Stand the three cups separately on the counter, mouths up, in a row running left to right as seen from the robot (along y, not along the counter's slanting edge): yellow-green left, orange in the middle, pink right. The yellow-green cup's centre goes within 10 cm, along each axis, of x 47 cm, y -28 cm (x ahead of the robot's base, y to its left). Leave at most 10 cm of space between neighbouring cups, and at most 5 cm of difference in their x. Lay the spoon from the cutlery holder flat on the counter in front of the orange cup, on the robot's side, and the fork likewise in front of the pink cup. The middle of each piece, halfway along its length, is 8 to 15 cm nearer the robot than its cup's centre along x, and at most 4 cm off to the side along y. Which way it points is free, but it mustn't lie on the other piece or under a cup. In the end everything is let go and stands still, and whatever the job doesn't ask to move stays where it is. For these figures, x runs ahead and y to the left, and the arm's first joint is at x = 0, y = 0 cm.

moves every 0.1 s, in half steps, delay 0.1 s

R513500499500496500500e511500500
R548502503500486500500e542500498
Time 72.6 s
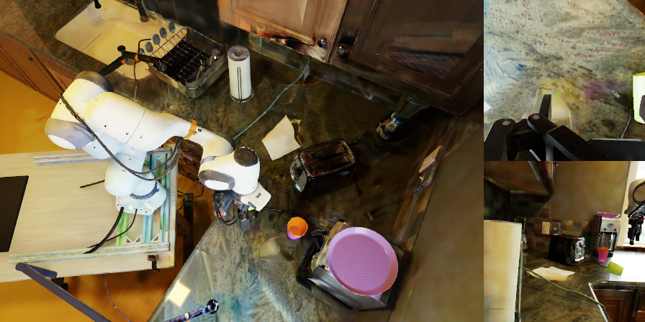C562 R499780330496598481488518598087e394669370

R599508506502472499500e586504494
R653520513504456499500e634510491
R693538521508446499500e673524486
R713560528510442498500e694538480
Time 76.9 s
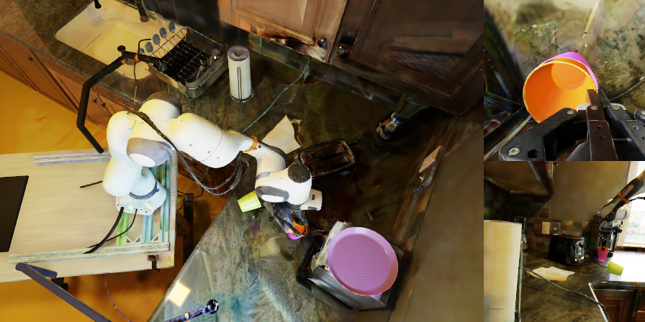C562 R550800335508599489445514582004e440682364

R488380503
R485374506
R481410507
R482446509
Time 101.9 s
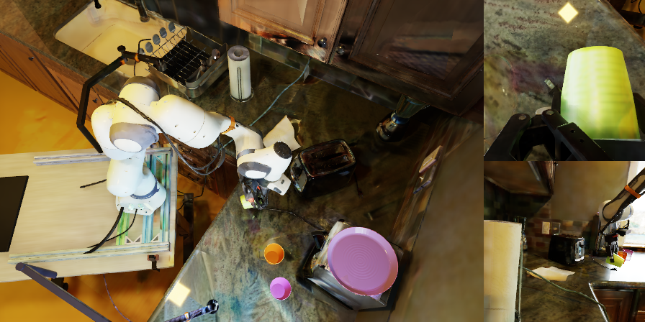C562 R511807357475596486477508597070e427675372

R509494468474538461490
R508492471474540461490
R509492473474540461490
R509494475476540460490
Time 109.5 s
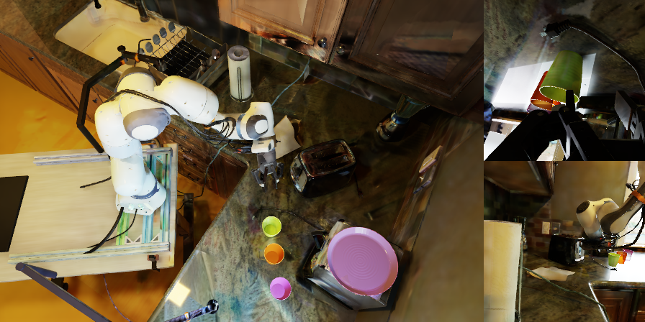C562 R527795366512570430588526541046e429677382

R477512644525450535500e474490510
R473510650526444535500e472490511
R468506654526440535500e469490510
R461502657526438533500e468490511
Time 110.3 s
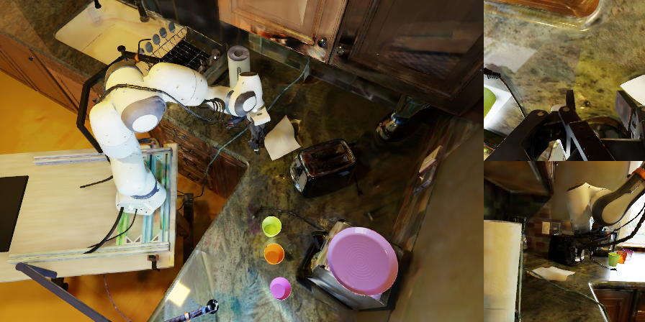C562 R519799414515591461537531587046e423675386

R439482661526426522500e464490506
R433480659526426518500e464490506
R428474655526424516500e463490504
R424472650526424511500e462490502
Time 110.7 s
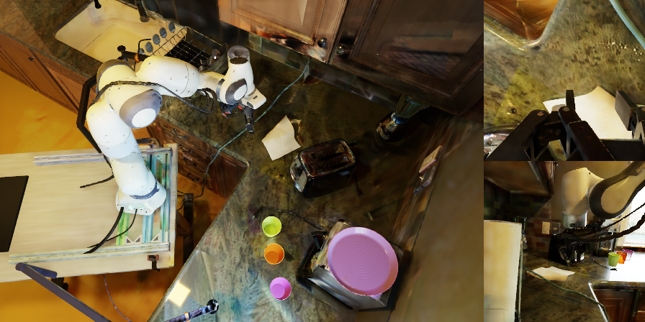C562 R510797441515597480499520598046e419674388

R421468645525424509500e463490499
R419464639526426505500e463492499
R419462633525426503500e465492499
R419460626525428499500e465492499
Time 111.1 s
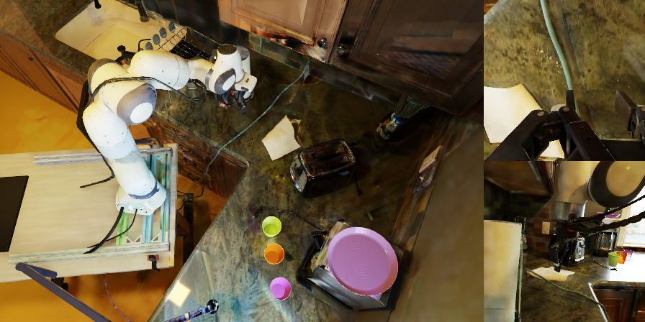C562 R498792464513599499460506592046e415673389

R418458620525430497500e464492497
R417458612524432495500e466492496
R416458604522434491500e466494496
R418458597522438489500e466494496
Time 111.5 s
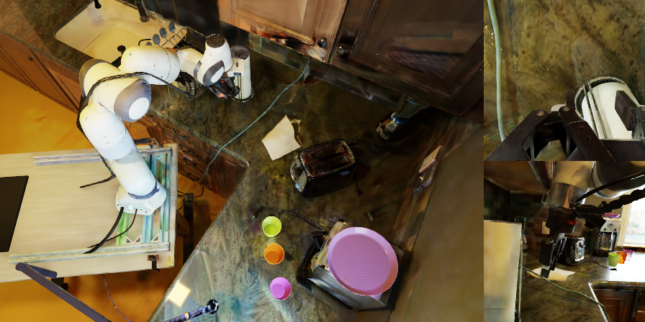C562 R485786484511598516430496571046e411672390

R420458587521440488500e466494496
R422458580521444488500e467494493
R429458571520448486500e469494493
R436460562519452484500e471496492
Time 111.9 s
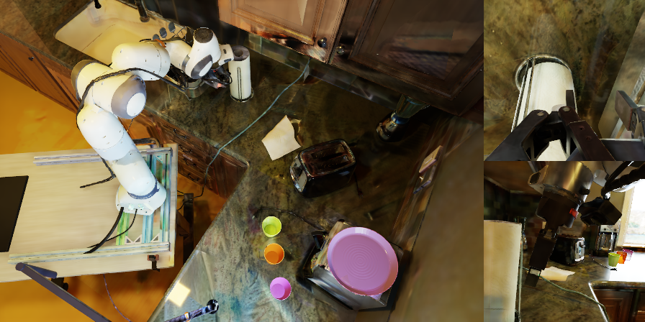C562 R472780500508595530411492546046e407672390

R439464554518454485500e474496493
R442466549516458485500e476496492
R444468543516462485500e476496492
R449470539516466485500e478496494
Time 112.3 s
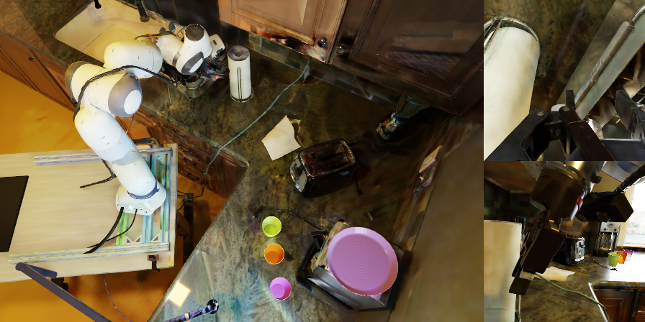C562 R462775509505591540403495523046e404671390

R453472533514470486500e480498493
R459476527512474487500e482498492
R466480522510478487500e483498494
R472482517508484488500e484498493
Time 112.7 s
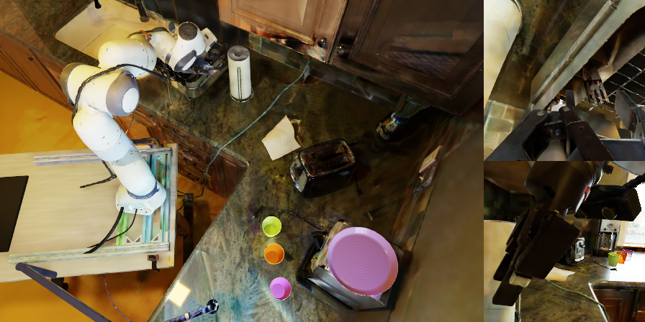C562 R456772514503589546400499509046e402671389

R481486512507488491500e487498494
R489490504506492493500e489498494
R496492500505496496500e491498495
R499494498
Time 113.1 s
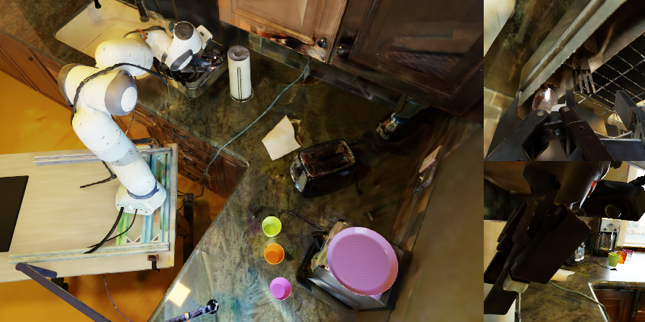C562 R452770517503587549400503501046e400671389

R499496498
R499496498
R499496498
R499496498
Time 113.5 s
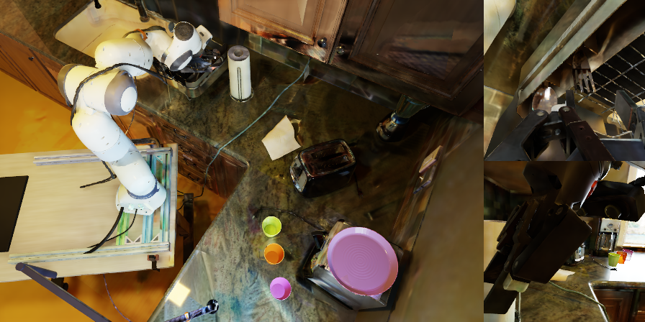C562 R452769517503587550400504500046e400671389

hold
hold
hold
hold
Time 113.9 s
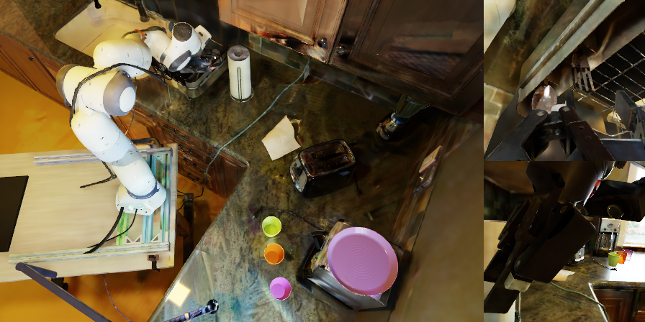C562 R451769517504586550400504500046e399671388

hold
hold
hold
hold
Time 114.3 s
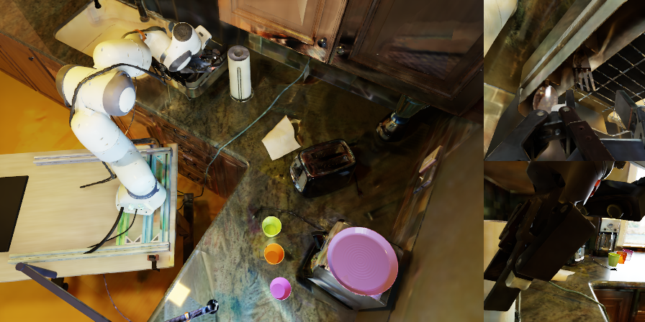C562 R452769517504586550400505500046e400671389

R501524514
R505544530498502501500
R508564542
R512576553
R510568554499504503500
R508554553
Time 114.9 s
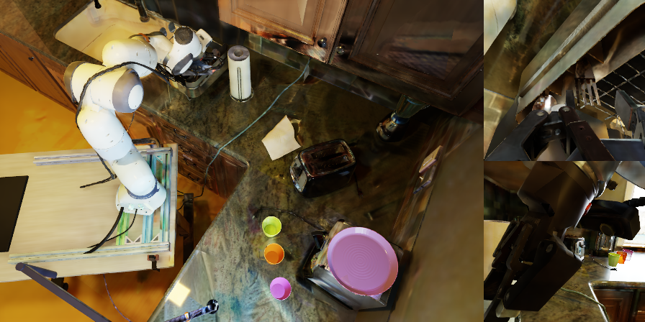C562 R453777519505587549400506500046e404672393

R506530543
R504514533
R505502524
R504498520
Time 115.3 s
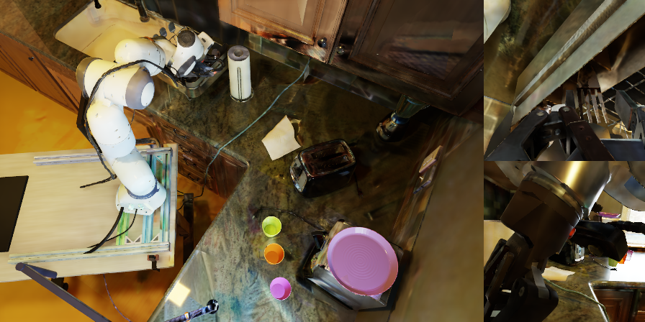C562 R453782523505587549400505501046e410674397

R505498517501504502460
R503500518501504502460
R504502516501502502460
R503504512501502502465
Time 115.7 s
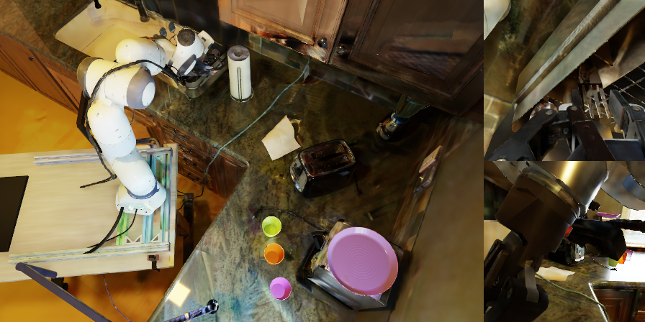C562 R453782524505587550400505502030e411674398

R500504506500500500473
R501504502500500500474
R500484500500500500474
R499464498
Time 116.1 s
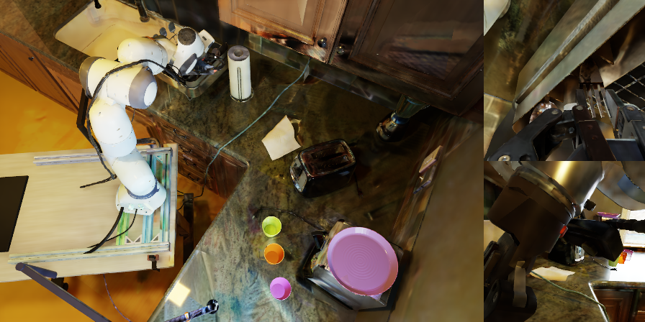C562 R454782525505587550400505502026e411675398

R499444498
R499426496
R500412494
R498404490
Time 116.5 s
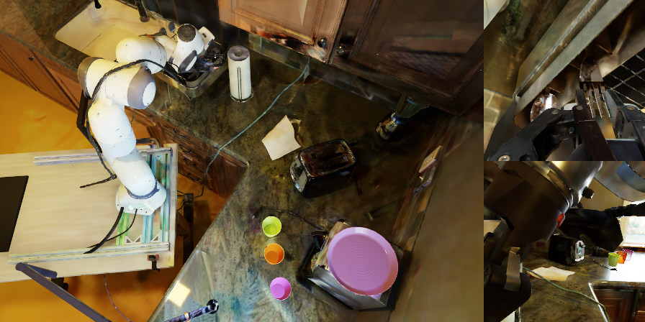C562 R454777527505586550400505502026e410674397

R499406486
R496412480
R496416478
R496418478
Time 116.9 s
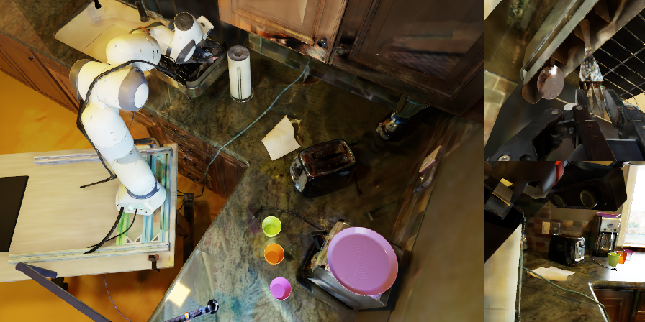C562 R454765528506586551400506502026e406672394

R496428450503500503490
R494438425508500503490
R494456425507498502490
R491472405508498499490
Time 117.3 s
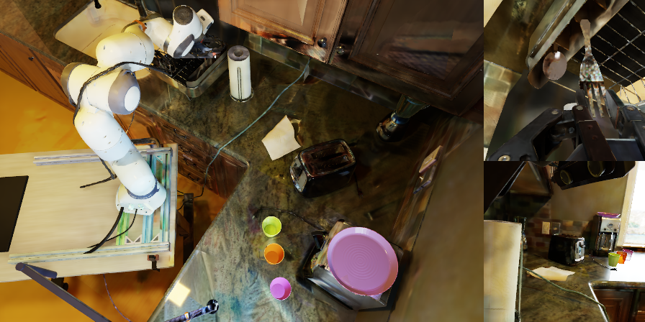C562 R455755525505584553400504504026e401671389

R485484396510498498490
R484490393512496497490
R484492405510496498490
R486490415511496496490
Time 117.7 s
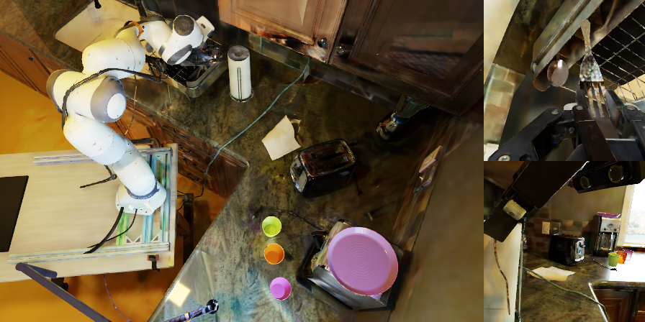C562 R456754515504582557400503504026e394670382

R485490429509498496490
R486490437509498496490
R487490445509498496490
R487490451509496496490
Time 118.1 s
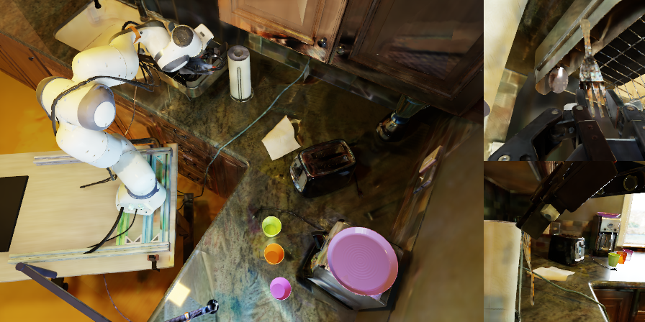C562 R455753507505580560400503504026e389670376

R490492457509496496490
R490492459509496496490
R489492461507498497490
R490492463507498497490
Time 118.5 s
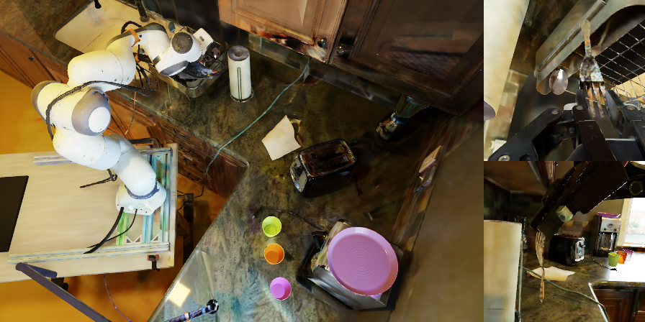C562 R455753502504579561400503504026e386670372

R488492468507498497490
R488490475507498497490
R490492480505498496490
R491492482505496496490
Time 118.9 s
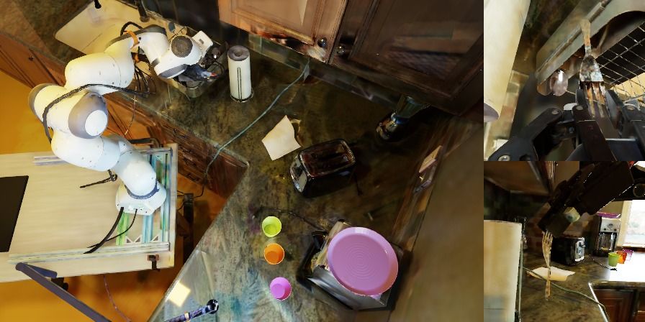C562 R455753500505578562400503504026e385670370

R492492484505496496490
R492492484505496496490
R492492486
R494494490
